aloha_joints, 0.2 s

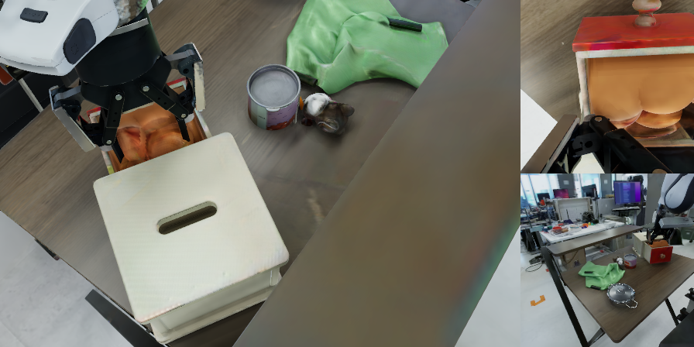R joints -9 43 0 -111 -10 166 26, 658 -94 90, 21 -8 -97, 43 90 1, 64. Camera 923 -218 562, -30 33 -89, 74 68 0
[-0.151, 0.743, 0.002, -1.930, -0.183, 2.903, 0.455, 0.74]

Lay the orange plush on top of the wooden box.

[-0.132, 0.741, -0.013, -1.929, -0.198, 2.908, 0.452, 0.73]
